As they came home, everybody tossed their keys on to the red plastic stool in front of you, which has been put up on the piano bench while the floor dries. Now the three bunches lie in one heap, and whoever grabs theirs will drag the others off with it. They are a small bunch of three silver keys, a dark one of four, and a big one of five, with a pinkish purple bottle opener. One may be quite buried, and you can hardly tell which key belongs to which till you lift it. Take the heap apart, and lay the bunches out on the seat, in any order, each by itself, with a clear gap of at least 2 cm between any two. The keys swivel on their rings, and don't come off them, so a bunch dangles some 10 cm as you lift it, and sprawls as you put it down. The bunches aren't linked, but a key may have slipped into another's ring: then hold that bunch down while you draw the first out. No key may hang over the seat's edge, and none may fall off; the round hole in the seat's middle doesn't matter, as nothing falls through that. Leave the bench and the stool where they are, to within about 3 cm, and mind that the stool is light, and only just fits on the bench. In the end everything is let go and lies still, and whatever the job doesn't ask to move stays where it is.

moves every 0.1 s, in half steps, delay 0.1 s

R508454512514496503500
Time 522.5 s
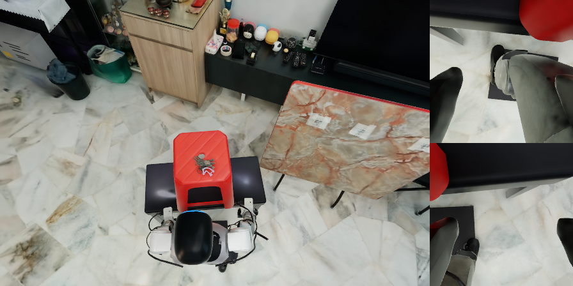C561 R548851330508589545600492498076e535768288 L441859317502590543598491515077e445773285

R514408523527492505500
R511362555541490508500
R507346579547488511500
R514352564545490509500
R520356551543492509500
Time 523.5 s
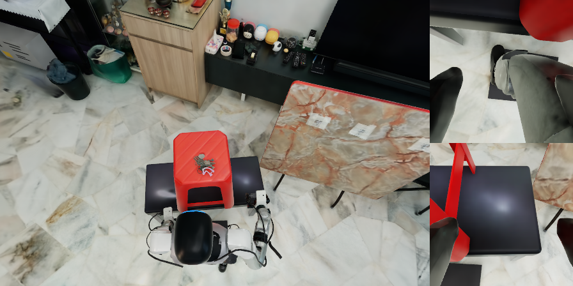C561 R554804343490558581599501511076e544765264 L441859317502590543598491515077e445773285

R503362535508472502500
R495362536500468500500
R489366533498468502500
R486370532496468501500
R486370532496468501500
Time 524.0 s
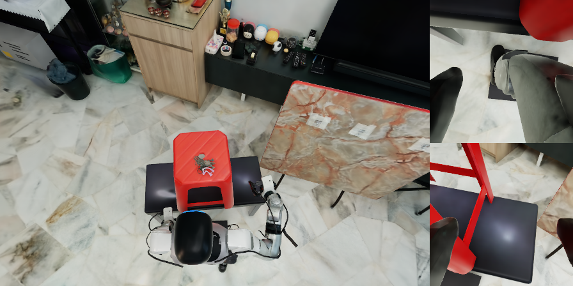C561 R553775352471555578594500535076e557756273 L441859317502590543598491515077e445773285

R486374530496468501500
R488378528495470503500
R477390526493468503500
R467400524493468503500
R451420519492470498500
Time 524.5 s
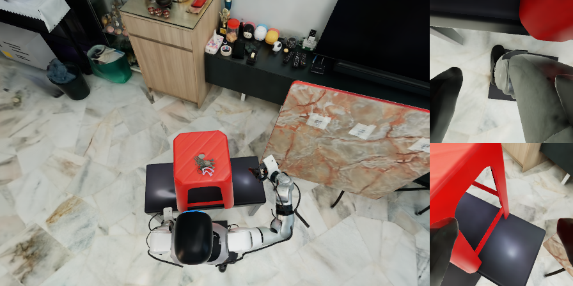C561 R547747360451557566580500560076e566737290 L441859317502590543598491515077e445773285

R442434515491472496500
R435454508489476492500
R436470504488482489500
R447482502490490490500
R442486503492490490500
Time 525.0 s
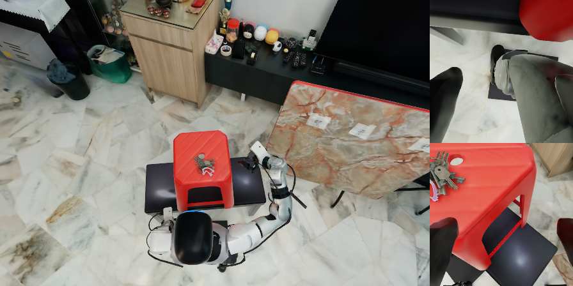C561 R532735363441564549565501576076e562724302 L441859317502590543598491515077e445773285

R434490501494490491500
R425488499496486491500
R453488499499492494500
R455486501499494494500
R442484503499492494500
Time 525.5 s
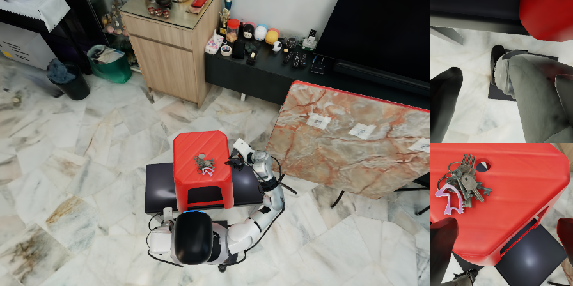C561 R517735362441571538557502582076e555721311 L441859317502590543598491515077e445773285

R428482502499490494500
R452486505499494496500
R462486505501496496500
R466482506502496498500
R464482505502496498500
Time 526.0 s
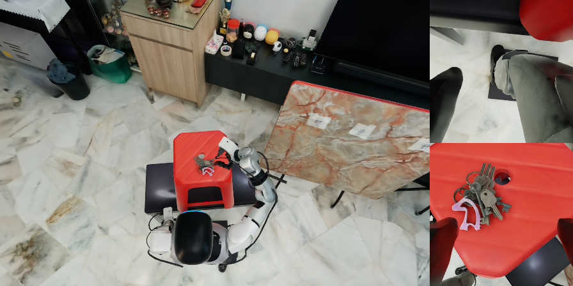C561 R504735361443576530549502587076e548718316 L441859317502590543598491515077e445773285

R470480506502498500500
R476480506502500500500
R480480506504500501500
R485482505
R485480505504500503500e494480499
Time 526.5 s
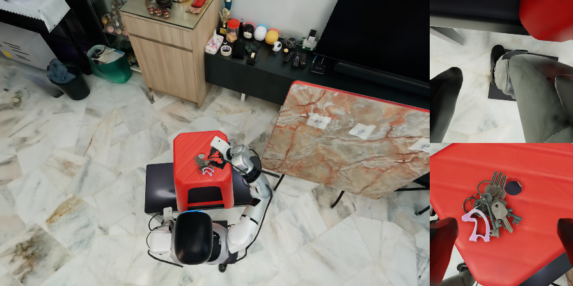C561 R498736361444578527546503589076e543716319 L441859317502590543598491515077e445773285

R487478506504498503500e494476499
R481480502
R485482503
R487480504505498503500
R491478502505500503500
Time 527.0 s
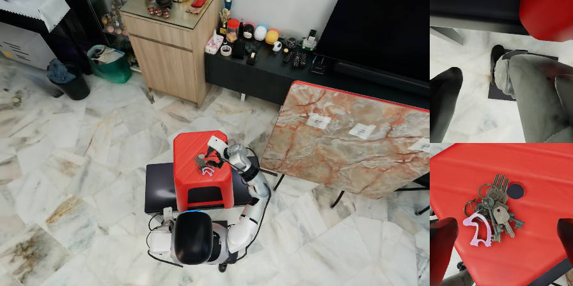C561 R496736362445580525545503589076e542714319 L441859317502590543598491515077e445773285

R493478503505500505500
R493478503505500505500
R495476503505500505500
R495476503505500505500
R496482501503500505500
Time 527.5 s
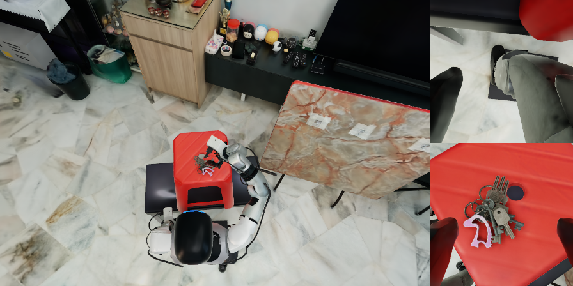C561 R495735362445579526545502589076e541713320 L441859317502590543598491515077e445773285

R498488502
R498494500
R500496500
hold
hold
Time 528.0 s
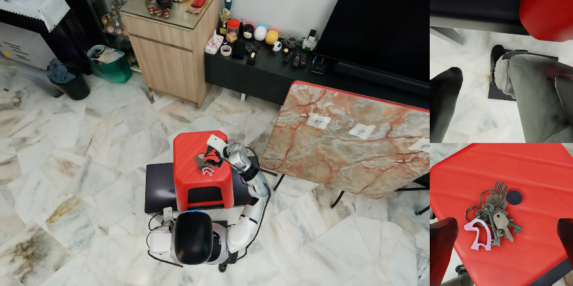C561 R495733362444578527545502589076e541713320 L441859317502590543598491515077e445773285

hold
hold
R479522502497506493486
R461542502494512489486
R453550503493514486492
R476534506496514489500
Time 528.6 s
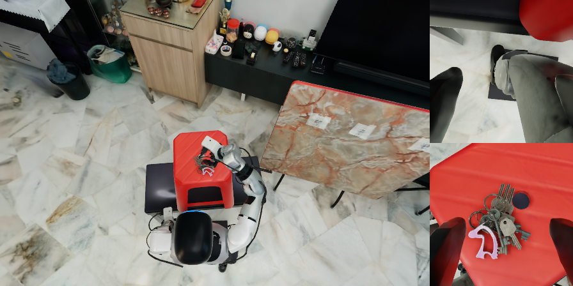C561 R489737361447581526547502588063e536714322 L441859317502590543598491515077e445773285

R484528509496514491485
R486528509496512491485
R482528507496510491492
R486522507497510493500
R485518501497508495500
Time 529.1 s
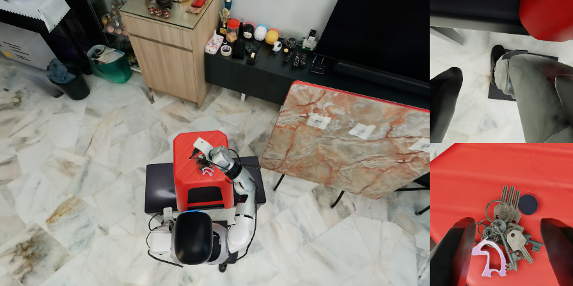C561 R484744363455585527554502584049e528717324 L441859317502590543598491515077e445773285

R486518499497504495500
R488514498
R490512500499502496500
R489510502
R489510502499504496500
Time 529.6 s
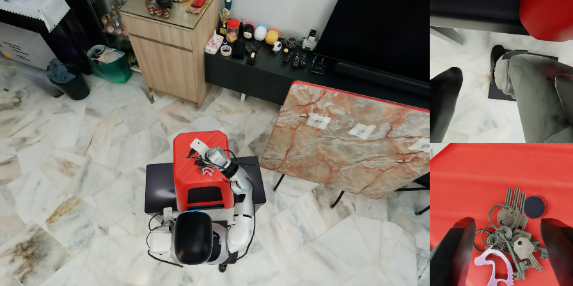C561 R482747362459587527557502582049e525717324 L441859317502590543598491515077e445773285

R492508500
R496504499
hold
hold
hold
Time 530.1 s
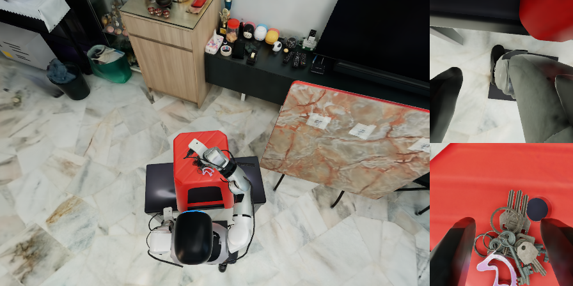C561 R480748363460588527558501581049e524717324 L441859317502590543598491515077e445773285

hold
R498520502
R495534503
R491538504
R491528506
R495520507
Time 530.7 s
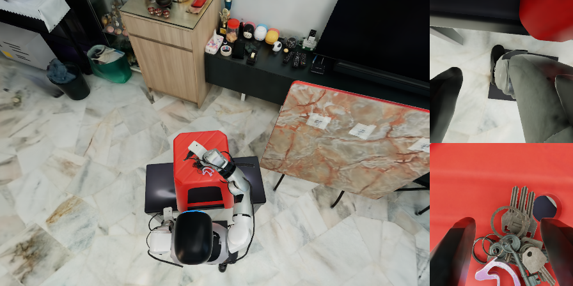C561 R480754362461588526558502582049e524720324 L441859317502590543598491515077e445773285

R497518505
R497516504
R498514502e510498500
R498512502e512494500
R495516495
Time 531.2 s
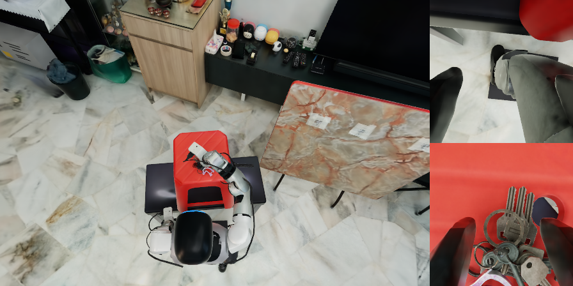C561 R480757364461588528558500581049e524723324 L441859317502590543598491515077e445773285

R495514497
R500508502500500502494
R500504502500500500494
R500502500500500500488
R502502500500500500488
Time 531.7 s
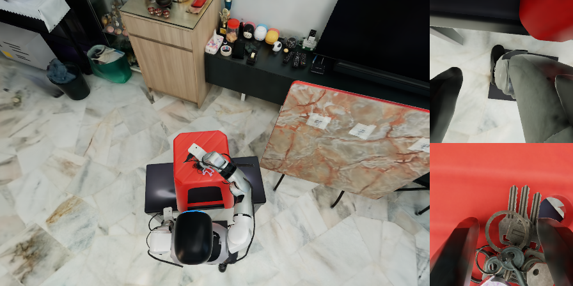C561 R479759363461588527558500582042e525723324 L441859317502590543598491515077e445773285

R500502500500500502488
R498502498500500502488
R500500500500500500494
R500500498498500500494
R500502498498500500494
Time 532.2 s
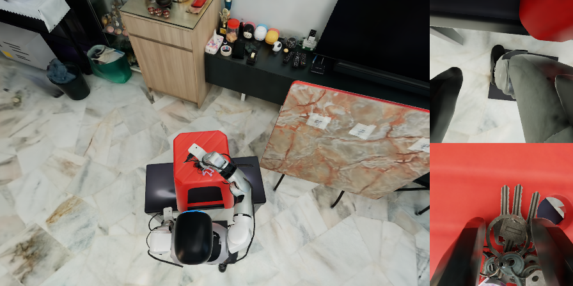C561 R479760363461588527558500582034e525723324 L441859317502590543598491515077e445773285

R500500500500500500504
hold
hold
R500476500
R500452500
R502434500
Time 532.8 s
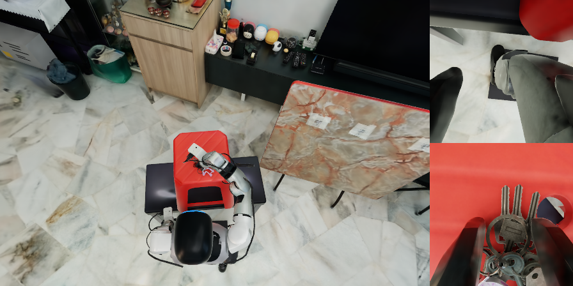C561 R479757363461588527558500582034e525721324 L441859317502590543598491515077e445773285

R504432503
R511430506
R518430512
R525426519
R528426522
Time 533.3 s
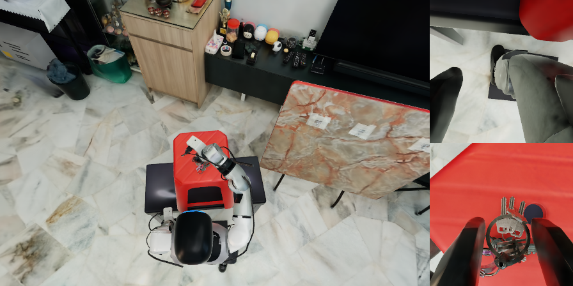C561 R479741363460588526556501583034e522708322 L441859317502590543598491515077e445773285

R525454519
R521484516
R513500509
R507498507
R505498507
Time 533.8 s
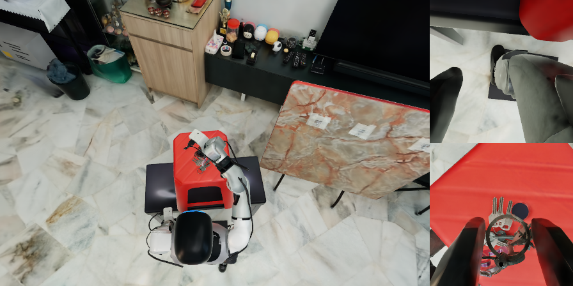C561 R482733365460588526557502582034e519701320 L441859317502590543598491515077e445773285

R505496507
R503496505
hold
hold
hold
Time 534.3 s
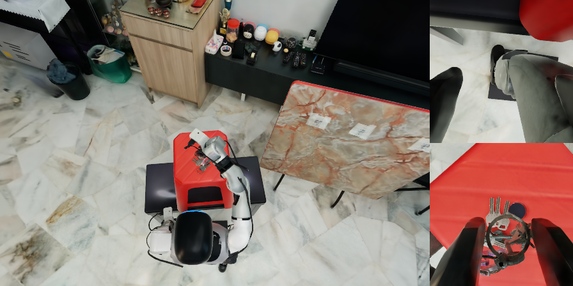C561 R483733366461588527558501581034e519701320 L441859317502590543598491515077e445773285

hold
hold
R505502517507510507500
R511502535513522515500
R508500542516526524500
R508496542517526526500
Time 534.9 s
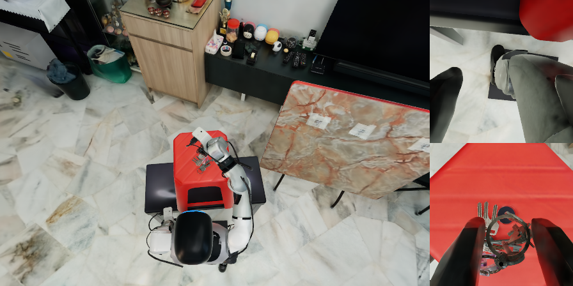C561 R485734371460585535565499576034e521704321 L441859317502590543598491515077e445773285

R508496544520526524500
R508498544522526525500
R505504546524526523500
R505508546528526524500
R501512545528526522500
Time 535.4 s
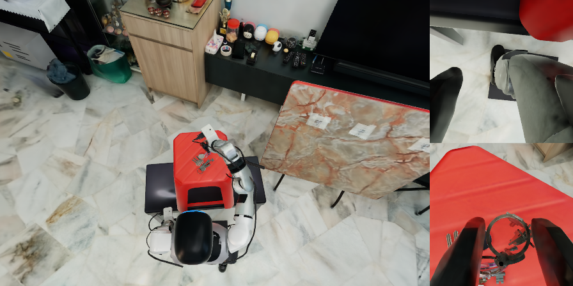C561 R488739381460573555581500559034e527715324 L441859317502590543598491515077e445773285

R493512544529524520500e515560499
R478512540520514514500e496530499
R466520536513504509500
R465534532
R472540529
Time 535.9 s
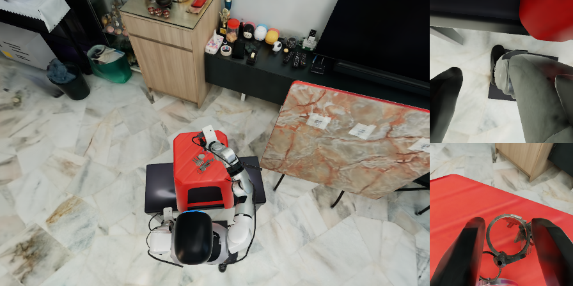C561 R485745390461560569588501548034e527725324 L441859317502590543598491515077e445773285

R482522519
R487530512
R490538508
R487544506494498499500
R496538501493500496500
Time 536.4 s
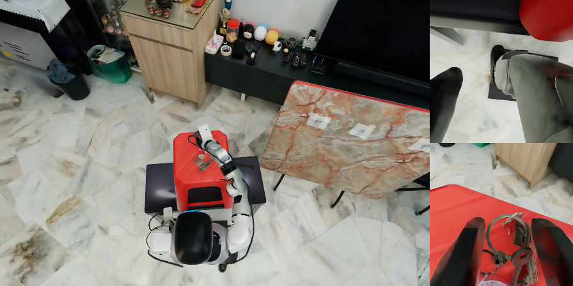C561 R480750395460557571587501549035e522726324 L441859317502590543598491515077e445773285

R498530502
R497520504
R491512504
R489508504
R489506504
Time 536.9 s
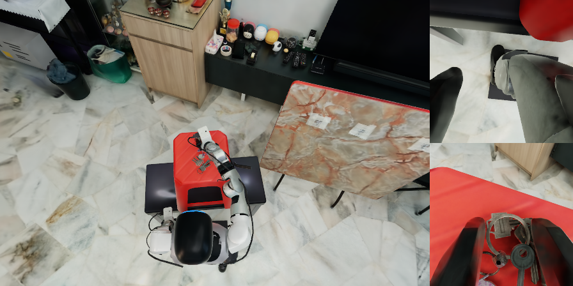C561 R480756396462561570588501547034e518726324 L441859317502590543598491515077e445773285

R489506504
R489506504
R491504502
R494502501
R495502497
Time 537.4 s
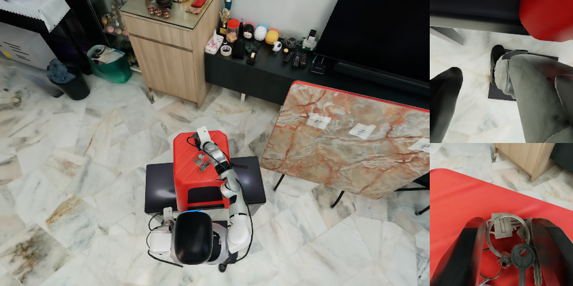C561 R479758397462560570588501547034e516726324 L441859317502590543598491515077e445773285

R495502497
R495502497
R496502497
R496502497
R495502497
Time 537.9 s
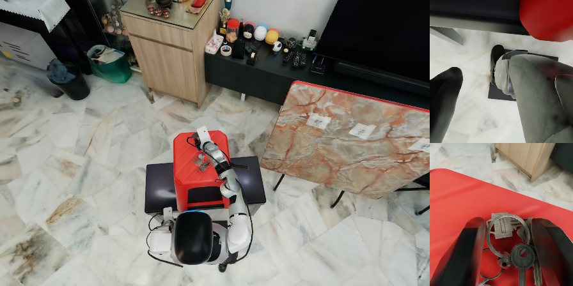C561 R479758397462560570588501548034e516726324 L441859317502590543598491515077e445773285

R496502497
hold
hold
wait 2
R494502501504502503500
R487500504505504503500
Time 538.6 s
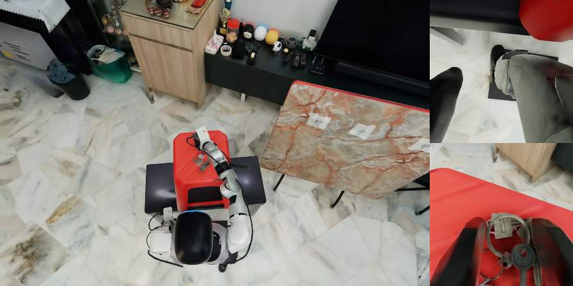C561 R478758397461560570588500548034e515726324 L441859317502590543598491515077e445773285

R483500505505504505500
R485502505505504505500
R487500506505504505500
R485500503505504503500
R487502504504504503500
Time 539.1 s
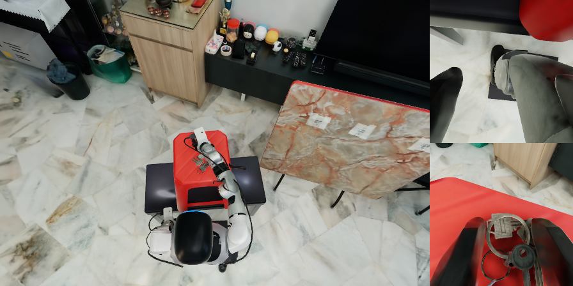C561 R475758398461555574589500546034e514728323 L441859317502590543598491515077e445773285

R493502503
R500502502
hold
hold
hold
R500502500500500500514
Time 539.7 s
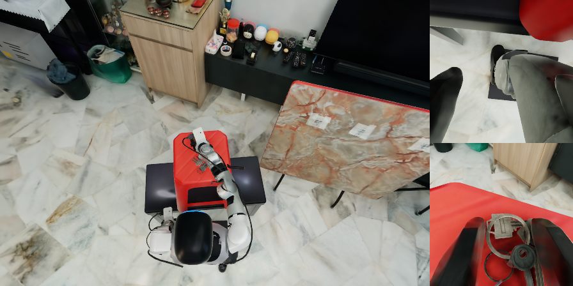C561 R473758398461554575589501546034e512728323 L441859317502590543598491515077e445773285

R500502500500500500510
R502502502500500500506
R502500502
hold
hold
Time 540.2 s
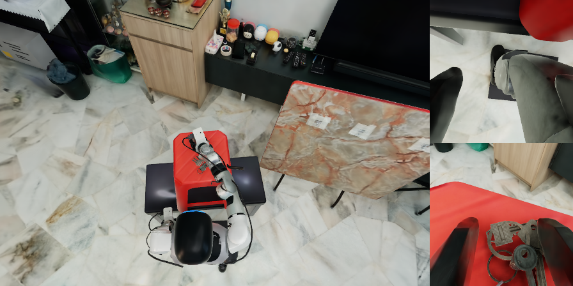C561 R473758398461554575589501546044e512728323 L441859317502590543598491515077e445773285

R506478491
R510458482
R500446467495492497500
R489440461491486496500
R494464448482480488500
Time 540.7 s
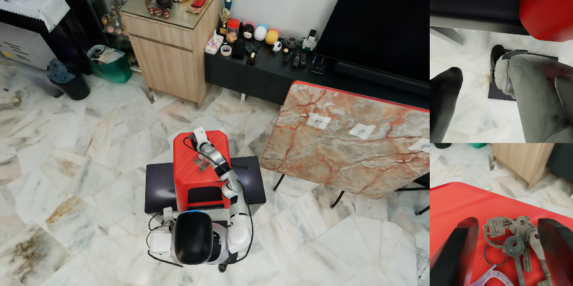C561 R476753395462557573588499547044e518727324 L441859317502590543598491515077e445773285

R498482438476474485500
R498494430473470480500
R498498426471468480500
R500498451480478488500
R500498457482482488500
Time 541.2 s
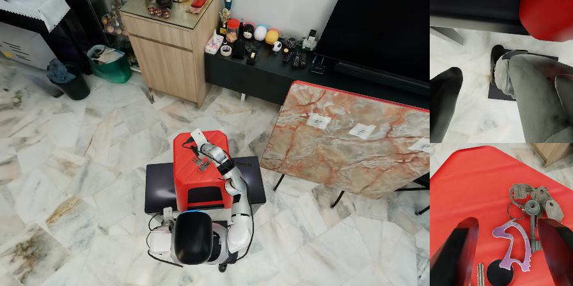C561 R477750382460574554578497562044e520720324 L441859317502590543598491515077e445773285

R500498459484482489500
R506496460484484489500
R505498476489490494500
R502496480493492495500
R504494482493492495500
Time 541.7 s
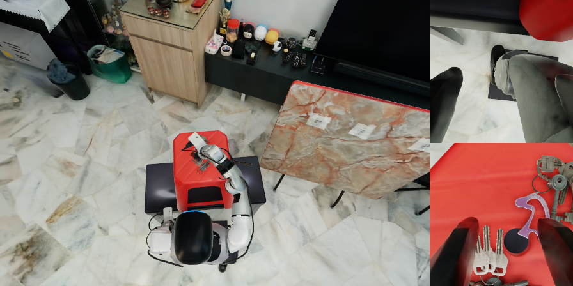C561 R477750374460583540570499572044e520716324 L441859317502590543598491515077e445773285

R502494482493492495500
R503494486495494497500
R504496489495496497500
R502494488495494497500
R502492490496494497500
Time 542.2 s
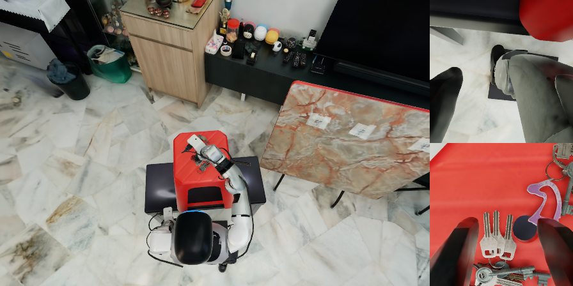C561 R478751369462587532565500576044e520714324 L441859317502590543598491515077e445773285

R504494493496496497500
R503494496
R502492500
R499492504
R499492504
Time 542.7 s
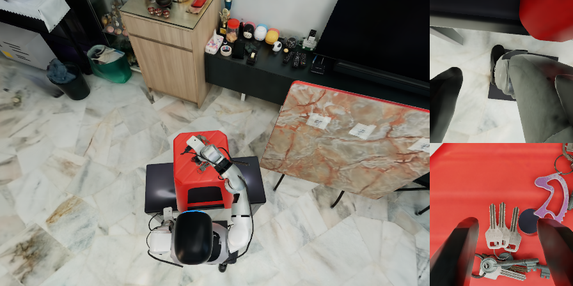C561 R478751367464589529563501578044e519713323 L441859317502590543598491515077e445773285

R499492504
R497492504
R497492504
R497494504
R500496502
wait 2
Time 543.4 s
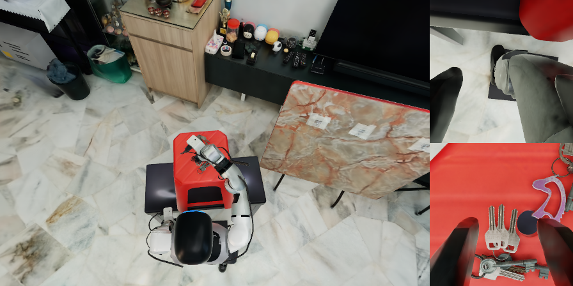C561 R478750368463588530563501577044e520713323 L441859317502590543598491515077e445773285

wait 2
R505518493500500500506
R511532486500500500506
R507532483
R501524484
R500522490
R500524492
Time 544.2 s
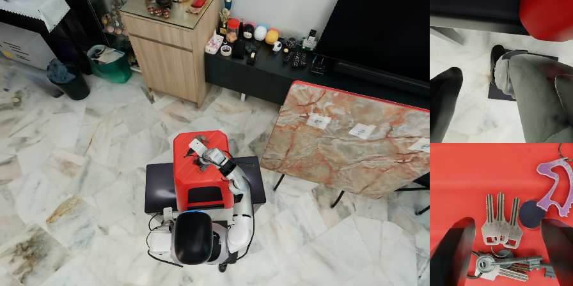C561 R480755366463588530564500577049e524718324 L441859317502590543598491515077e445773285

R499520494e515504499
R499516494e515500499
R498520491
R492518490
R497518495
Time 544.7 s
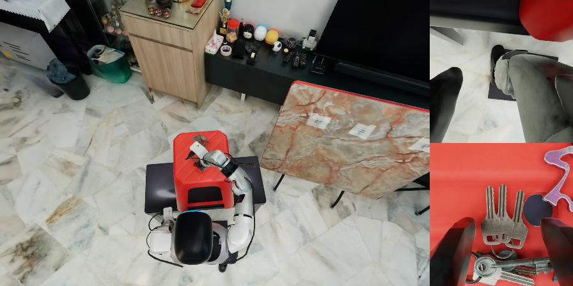C561 R481759365463588531564500577049e526720324 L441859317502590543598491515077e445773285

R498516498
R498512498498498502494
R498508498498498500494
R499508496498500500488
R499508494498500500488
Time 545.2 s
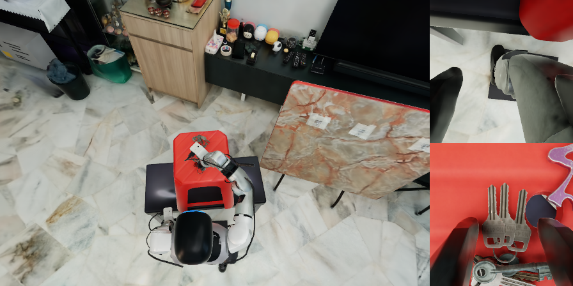C561 R481761366463587531563500577043e527721324 L441859317502590543598491515077e445773285

R497506493496500501488
R496506491496498501488
R498506491496498501488
R497506493496498499488
R497506493496498499488
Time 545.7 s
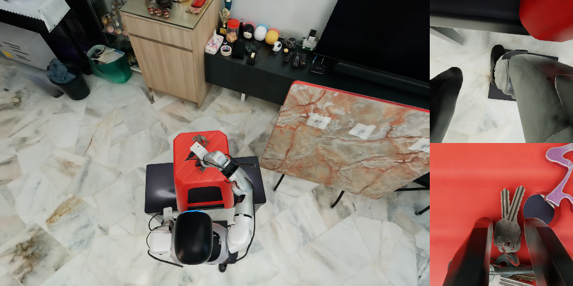C561 R481761366463587531564499577023e527721324 L441859317502590543598491515077e445773285

R501506496498500500488
R500506498498500500494
R500504498498500500494
R500504498498500500494
R500504498498500500504
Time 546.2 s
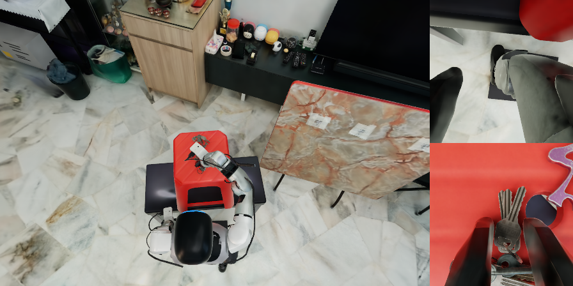C561 R481761366462587531563500577022e526721324 L441859317502590543598491515077e445773285

R500504498
R500504498
R500504498
R500504498
R500504498
R500504498
R500504498
R500504498
R500504498
R500504498
R500504498
R489492496500498498500
R477480493500494498500
R467476493500494500500
R461474500504494501500
R460482506506496501500
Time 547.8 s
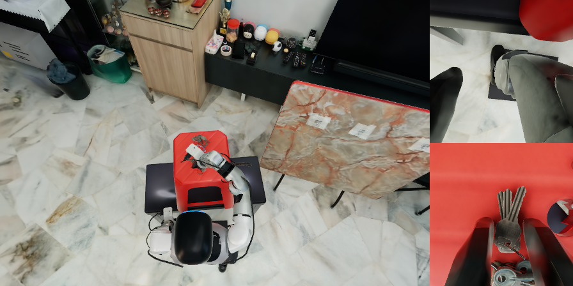C561 R476760362462589525560503580022e523720324 L441859317502590543598491515077e445773285

R463490511508496502500
R471494513508498502500
R477492514510500502500
R479490514510500502500
R483492515508500502500e486486497
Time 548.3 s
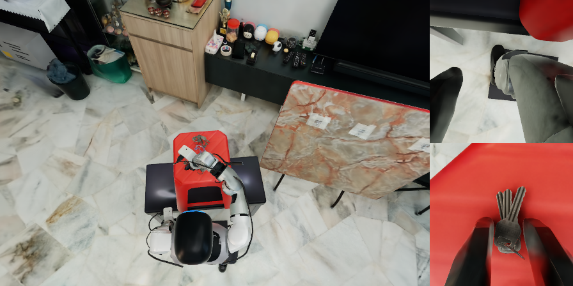C561 R468761361460589523556504583022e517719324 L441859317502590543598491515077e445773285

R485494513508500500500
R488496510506500501500
R486496507
R486498507
R489498506
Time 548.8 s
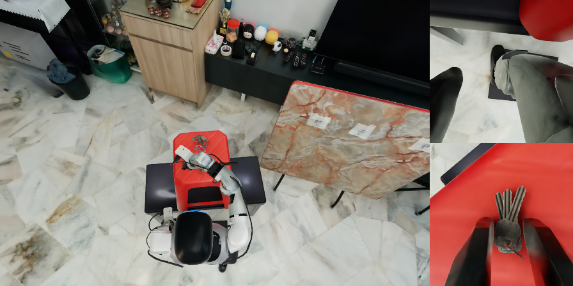C561 R465761361460588525555502583022e514717323 L441859317502590543598491515077e445773285

R495498507
R501498506
R501498506
R501498506
R501498506
R501498506
R501498506
R501498504
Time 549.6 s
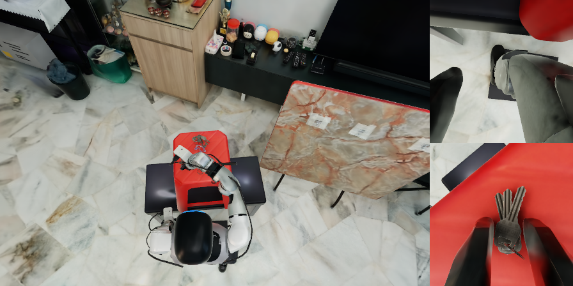C561 R464761361459588525555502584022e513717323 L441859317502590543598491515077e445773285

hold
hold
hold
R502500502502500500514
R502498502502498500513
R502498502500498500508
